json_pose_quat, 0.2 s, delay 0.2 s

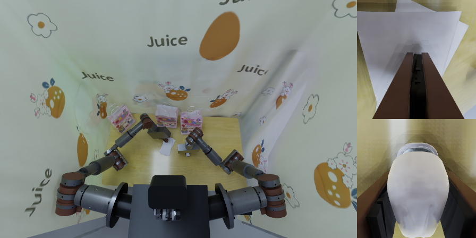R 301 -99 19, 0 -1 -100, 9 -100 1, 25. L 385 59 24, -28 -46 -84, -11 -86 50, 0. Camera 1 -24 1309, 40 0 -92, 1 -100 1
{"right": {"position": [0.301, -0.099, 0.019], "rotation": [0.003, 0.999, 0.046, 0.001], "gripper": 0.025}, "left": {"position": [0.385, 0.059, 0.024], "rotation": [0.251, 0.956, -0.087, -0.122], "gripper": 0.000}}

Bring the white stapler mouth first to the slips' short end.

{"right": {"position": [0.281, -0.071, 0.024], "rotation": [0.003, 1.000, 0.023, 0.002], "gripper": 0.022}, "left": {"position": [0.385, 0.058, 0.024], "rotation": [0.251, 0.956, -0.088, -0.122]}}
